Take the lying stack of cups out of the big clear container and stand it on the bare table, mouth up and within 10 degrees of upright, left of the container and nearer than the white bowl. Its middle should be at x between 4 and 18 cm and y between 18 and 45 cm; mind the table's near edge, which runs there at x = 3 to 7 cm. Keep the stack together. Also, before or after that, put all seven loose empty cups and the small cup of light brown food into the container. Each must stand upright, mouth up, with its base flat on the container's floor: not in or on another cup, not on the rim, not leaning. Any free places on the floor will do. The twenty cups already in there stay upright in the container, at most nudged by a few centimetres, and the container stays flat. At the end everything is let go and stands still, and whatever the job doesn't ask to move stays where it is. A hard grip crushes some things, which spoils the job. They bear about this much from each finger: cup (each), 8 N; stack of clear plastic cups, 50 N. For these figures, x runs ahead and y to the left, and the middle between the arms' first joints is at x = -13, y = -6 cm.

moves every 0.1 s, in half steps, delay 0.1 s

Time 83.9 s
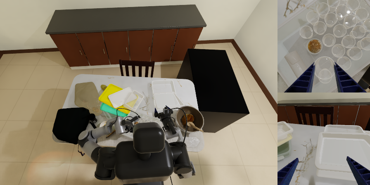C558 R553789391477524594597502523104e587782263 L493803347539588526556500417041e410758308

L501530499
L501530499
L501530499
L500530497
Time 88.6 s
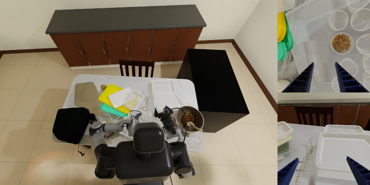C558 R553789391477524594597502523104e587782263 L485814358494590542578531446048e427755325

L492506509502490511500e523476525
L491504511502490509500e520468528
L491502511502492509500
L492504509502492509500
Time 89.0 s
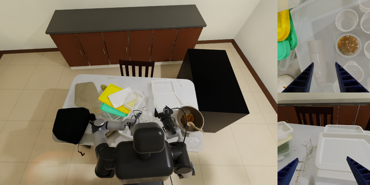C558 R553789391477524594597502523104e587782263 L483815359484589543579537452048e432751329

L495504507503492506500e517474519
L494502505503494506500e512464522
L492500509503496506500
L494502505501496504500
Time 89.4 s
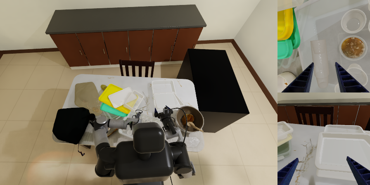C558 R553789391477524594597502523104e587782263 L482816361478587543580541456048e435747332

L496504504501494504500e515474516
L494502505503494506500e519464521
L495500510503496506500
L497502505501496504500
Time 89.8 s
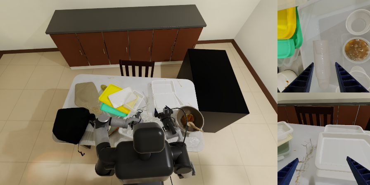C558 R553789391477524594597502523104e587782263 L481816362474586543580545460048e438743335

L496502504501496504500e519474512
L494502505500494506500e522466515
L495500510503496506500
L495502507503496506500
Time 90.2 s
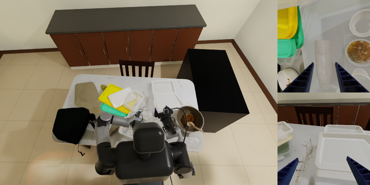C558 R553789391477524594597502523104e587782263 L480817363469585543580547463048e441739337

L496502504501494504500e522474510
L498502504e520464514
L498498507
hold
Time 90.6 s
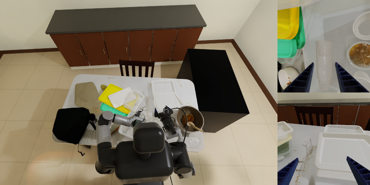C558 R553789391477524594597502523104e587782263 L479817363466584543580549466048e445735338

hold
hold
L496510501
L489520502
L483526505
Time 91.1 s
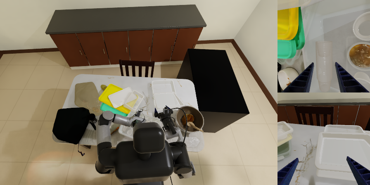C558 R553789391477524594597502523104e587782263 L479818364467584543580549466048e445735338

L483526505e504484504
L484526503e508480506
L482522510
L487516506
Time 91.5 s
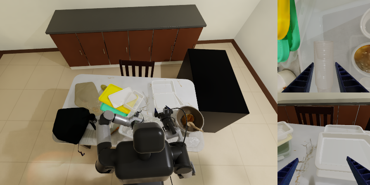C558 R553789391477524594597502523104e587782263 L476824364467584542580549466048e444734339

L490512504
L491512502
L493510501501500501491
L496504501501500501491
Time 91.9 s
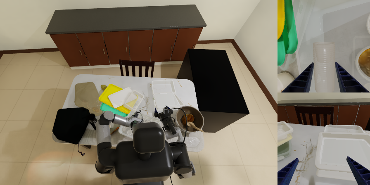C558 R553789391477524594597502523104e587782263 L475826365466584543580549466046e444735338

L499502499499500501490
L499502499499500501491
L499502499500500500492
L499500499500500500492
